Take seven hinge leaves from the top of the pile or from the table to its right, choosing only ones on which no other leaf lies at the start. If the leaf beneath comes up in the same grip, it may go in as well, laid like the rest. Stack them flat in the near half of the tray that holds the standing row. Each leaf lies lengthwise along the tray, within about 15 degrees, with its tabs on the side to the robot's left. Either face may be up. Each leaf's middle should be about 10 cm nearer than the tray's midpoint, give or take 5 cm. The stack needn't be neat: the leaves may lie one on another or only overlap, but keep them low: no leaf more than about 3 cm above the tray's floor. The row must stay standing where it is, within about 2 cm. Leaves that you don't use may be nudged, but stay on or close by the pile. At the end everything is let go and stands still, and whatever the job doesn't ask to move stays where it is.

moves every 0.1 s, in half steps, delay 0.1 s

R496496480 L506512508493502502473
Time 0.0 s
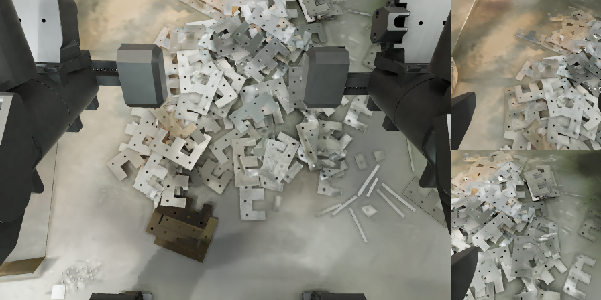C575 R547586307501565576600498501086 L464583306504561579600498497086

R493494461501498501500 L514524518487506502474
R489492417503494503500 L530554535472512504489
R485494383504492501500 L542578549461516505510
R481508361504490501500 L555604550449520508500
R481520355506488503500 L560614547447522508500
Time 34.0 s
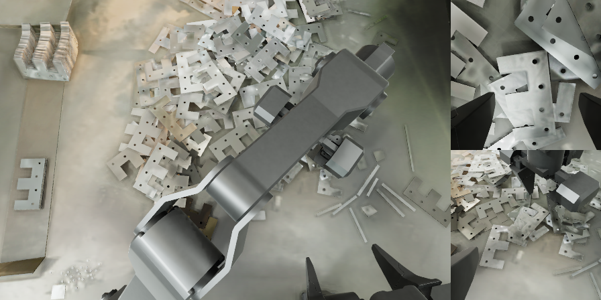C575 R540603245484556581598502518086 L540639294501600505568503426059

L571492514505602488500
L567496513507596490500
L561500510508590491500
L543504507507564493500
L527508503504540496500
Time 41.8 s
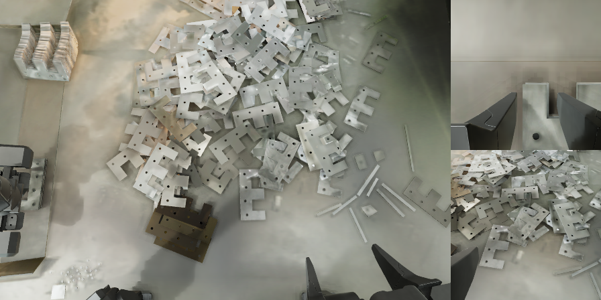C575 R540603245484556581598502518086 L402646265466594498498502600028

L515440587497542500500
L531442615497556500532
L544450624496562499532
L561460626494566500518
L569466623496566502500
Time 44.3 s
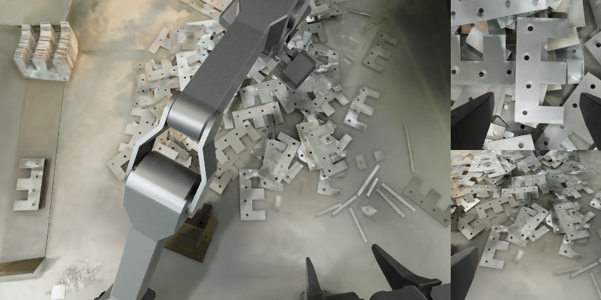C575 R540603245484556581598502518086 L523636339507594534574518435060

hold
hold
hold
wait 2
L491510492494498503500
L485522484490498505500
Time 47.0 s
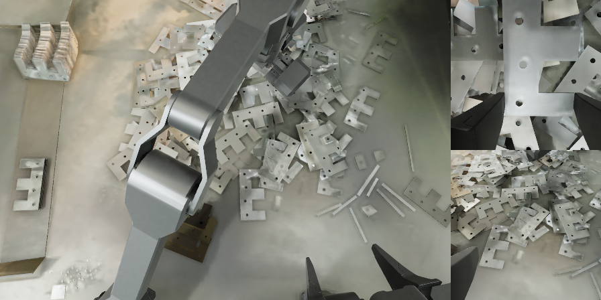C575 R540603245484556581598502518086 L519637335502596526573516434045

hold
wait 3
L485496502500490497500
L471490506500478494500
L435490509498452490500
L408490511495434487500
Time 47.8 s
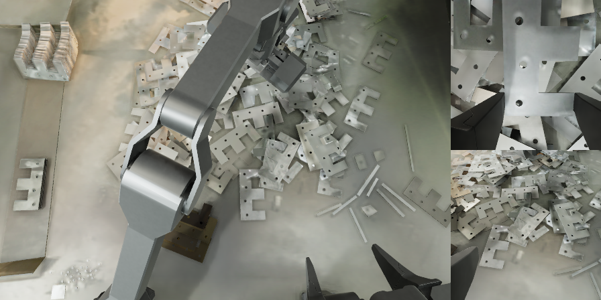C575 R540603245484556581598502518086 L514635336501596526583514445045

L390494508494422486500
L386494504494416486500
L384498497494414486500
L385498492495414485500
L388498487497412486500
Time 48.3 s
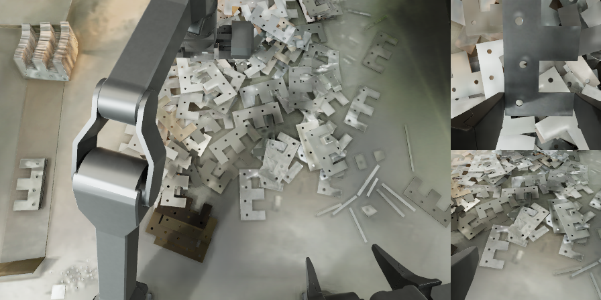C575 R540603245484556581598502518086 L485634337495598520599502515045

L390500481495412487500
L391500474497412489500
L390502470497412489500
L395504464498410490500
L398504461498410490500
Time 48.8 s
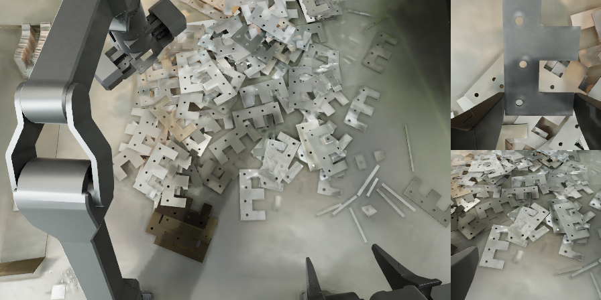C575 R540603245484556581598502518086 L457634331491599511560496580045

L402504453497410492500
L404504450497410492500
L407506445498408493500
L412508442498408496500
L418510436498408496500
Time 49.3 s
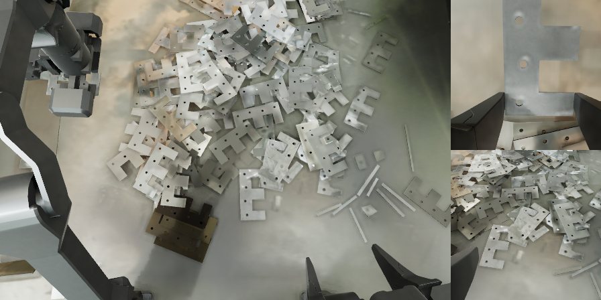C575 R540603245484556581598502518086 L434635319491600502484497599045

L422512434498408496500
L426514430498406496500
L429514427497406497500
L436518425497408497500
L440520423496408499500
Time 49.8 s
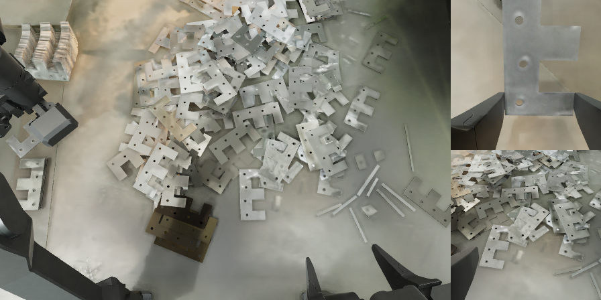C575 R540603245484556581598502518086 L415639301495600493418500557045

L453524427496418499500
L460526434497426500500
L474532446497442500500
L480534457497454500500
L492530473497474500500
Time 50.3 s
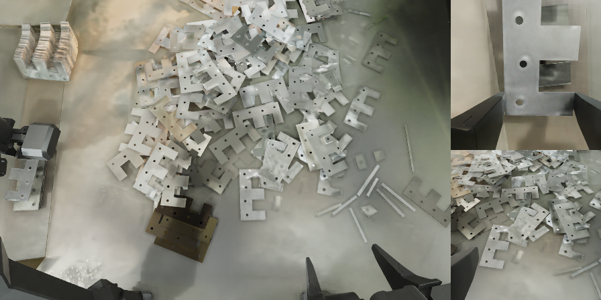C575 R540603245484556581598502518086 L406646286500599488400500501045

L497526486500488500500
L500514494500496500515
L501504499500498500515
L501500501500500500510
hold
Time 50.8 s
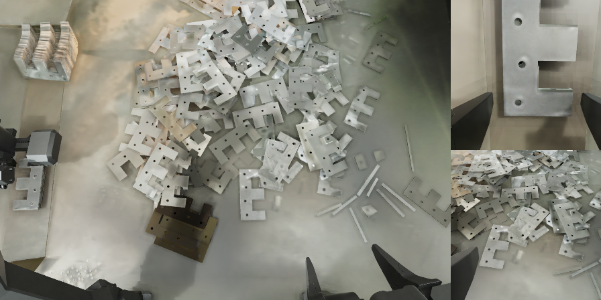C575 R540603245484556581598502518086 L405649284501599488400500496059

hold
hold
L503486508501508499500
L506472517503516497500
L522464541507544493500
L535464562512568490500
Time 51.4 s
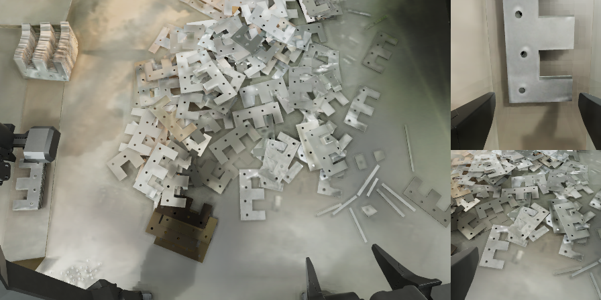C575 R540603245484556581598502518086 L407644288501599490400502508059

L552472577516586488500
L560478579516594488500
L567486578518596489500
L571488576518598489500
L575490572519596491500
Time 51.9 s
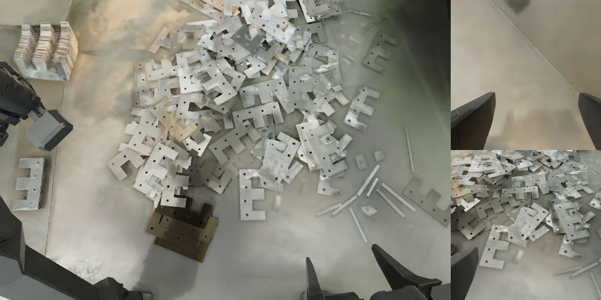C575 R540603245484556581598502518086 L422640307509600501437505578059

L578490569521596492500
L584492563522596493500
L585494561524594495500
L589496557525594496500
L590494553528594496500
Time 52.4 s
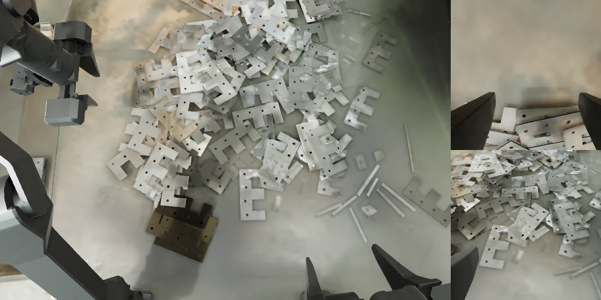C575 R540603245484556581598502518086 L443638323520598509515488598059

L596496547528594496500
L598496544528594496500
L598496538531592496500
L602496534534592496500
L605498528535592497500
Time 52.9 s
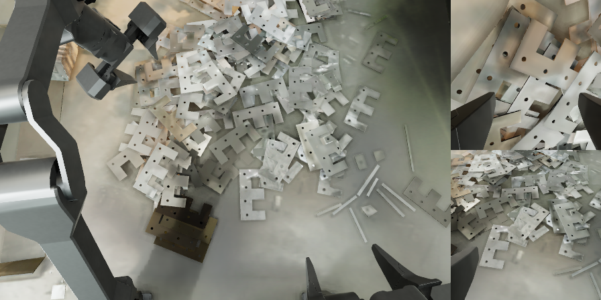C575 R540603245484556581598502518086 L467637333534593513578464551059

L604498525535590497500
L608498518537590496500
L565500508522554496500
L521500500507518498500
L496500502
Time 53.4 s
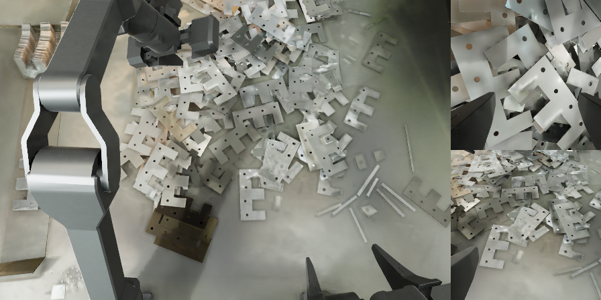C575 R540603245484556581598502518086 L486637336545589511589456494059

hold
hold
hold
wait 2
L514496499500500503500
L528490499500500506500
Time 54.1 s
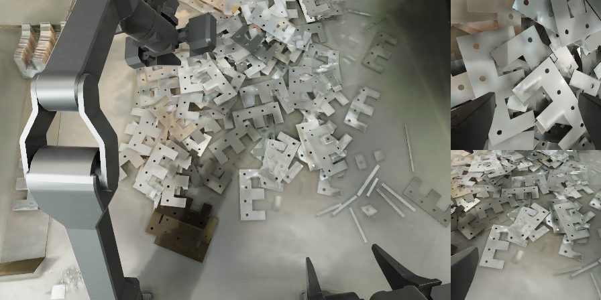C575 R540603245484556581598502518086 L487637337544589511590456494059

L569490498501500514500
L599492496501498520500
L627496486505498524500
L638500480508498524500
L639502473511496521500
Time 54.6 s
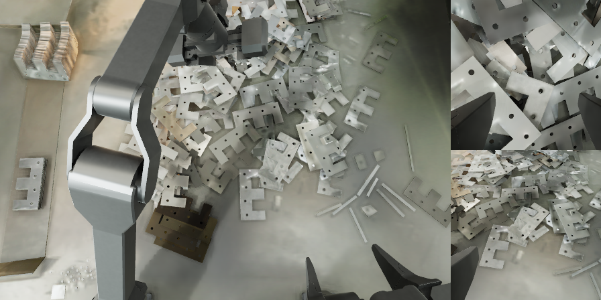C575 R540603245484556581598502518086 L512636334528595514596472493059

L639500467514494518500
L624504462513494515500
L612506461515496513500
L575510471509496508500
L546514482504498504500
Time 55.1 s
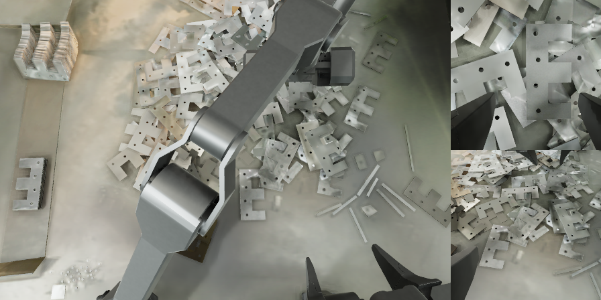C575 R540603245484556581598502518086 L541637324515596525599486494059

L517508496
L506504500
hold
hold
hold
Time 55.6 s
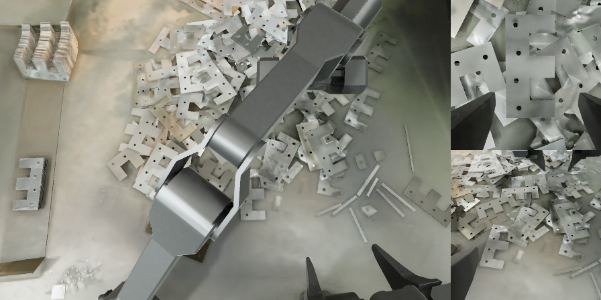C575 R540603245484556581598502518086 L543639324514596525599487494059

L501512490494500503500
L501524482487500505500
L502538480483500506500
L503546481483500506500
L502542489489500503500
L503536494
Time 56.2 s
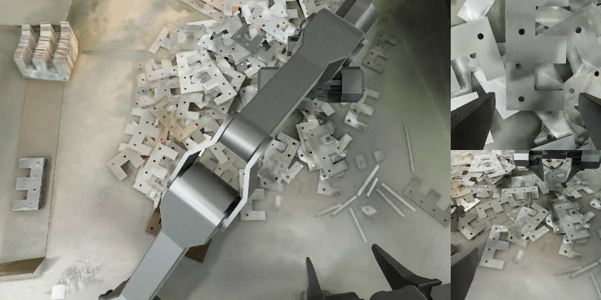C575 R540603245484556581598502518086 L543647320510599514599491495059

L503524500
L501516499
L501506499500500500491
L500502500500500500491
L500500500500500500486
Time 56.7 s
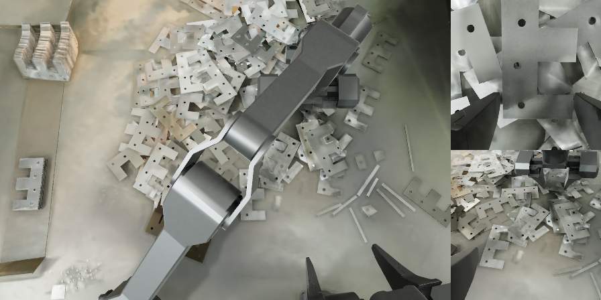C575 R540603245484556581598502518086 L544651319510599514599490495048

L500500500500500500489
L500500500500500500491
L500500500500500500493
L499494499501500499494
L499486501503500497494
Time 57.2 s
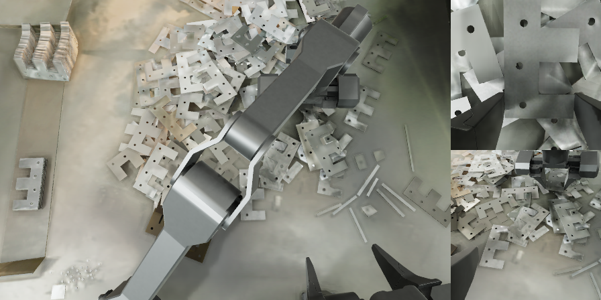C575 R540603245484556581598502518086 L543650319510598514599490495045

L497468500507500495504
L497452500510498492500
L499454501507500495500
L499462501
L500480500
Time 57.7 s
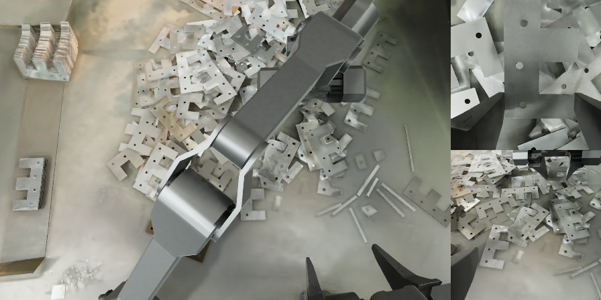C575 R540603245484556581598502518086 L543641319514597519599487495045

L500492500
hold
hold
L483494506500490497500
L467484516500480497500
L425482532496458499500
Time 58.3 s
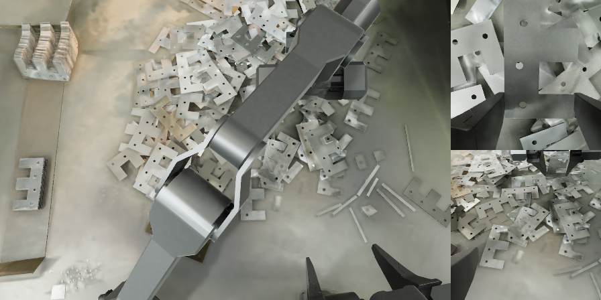C575 R540603245484556581598502518086 L540639321514597519599486501045

L396482540493442496500
L372488540490430496500
L364492536490428496500
L362494523490426496500
L359496518490424496500
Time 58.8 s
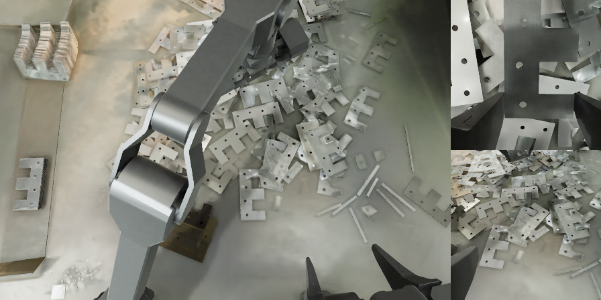C575 R540603245484556581598502518086 L510636330505598517582486555045

L359498509490424496500
L360498502490422496500
L364500492491422498500
L362500485491422498500
L364502474491422498500
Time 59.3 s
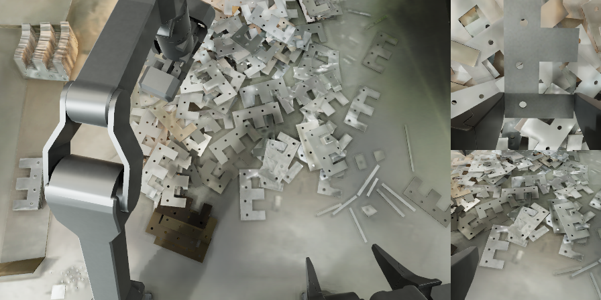C575 R540603245484556581598502518086 L475635330497599510528491596045

L368504466491420498500
L371506458490418499500
L373506452492418500500
L379506443492418500500
L382508436493418499500
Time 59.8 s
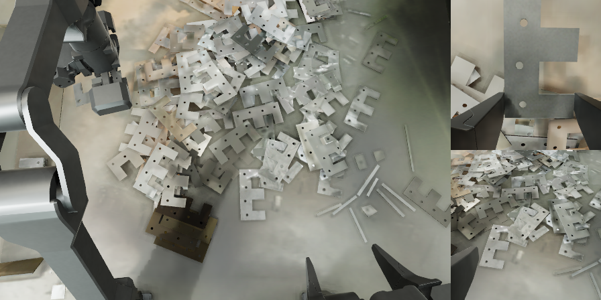C575 R540603245484556581598502518086 L443636320494600499459498591045

L389510426492418500500
L394512420492416500500
L403516414492416503500
L408520408492414503500
L424526411490422502500
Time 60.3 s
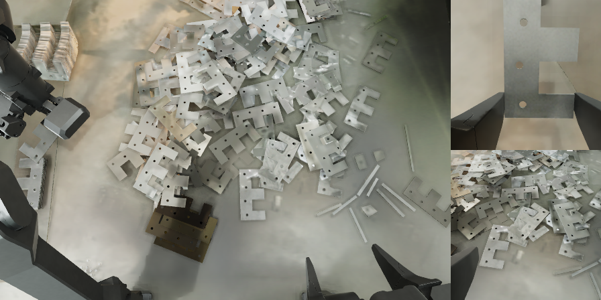C575 R540603245484556581598502518086 L417640300497599487409502541045

L435526417493428502500
L456530433493446502500
L468534443494456503500
L483532465496474502500
L493530480497486500500
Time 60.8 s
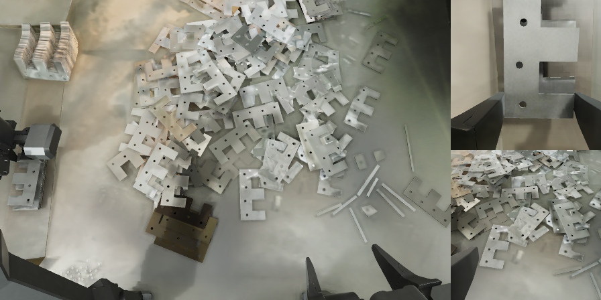C575 R540603245484556581598502518086 L406647284502598482400501496045

L498514496500496500515
L500506497500500500516
L501502499500500500511
hold
hold
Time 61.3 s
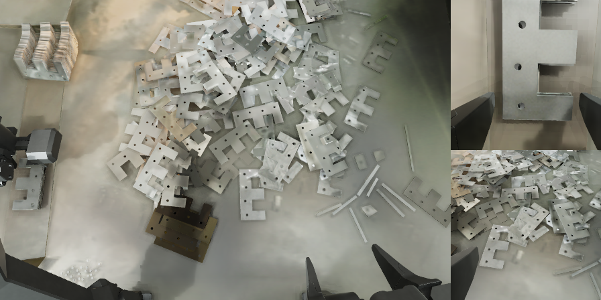C575 R540603245484556581598502518086 L406649284502598482400501495060

hold
L500490500
L500478500504500501500
L499452501507500504526
L500432503507500507526
L500410503509500508514
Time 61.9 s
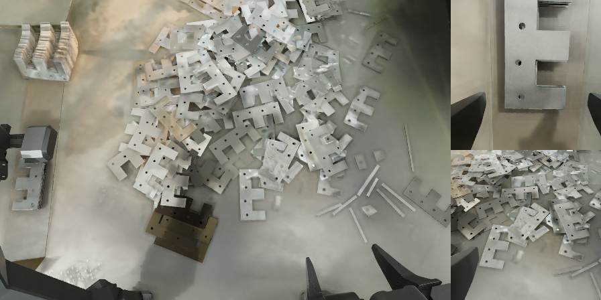C575 R540603245484556581598502518086 L405640284499599485400499495089

L500400500510500509500
L497420500507500507500
L499446499
L501476499
L500492500
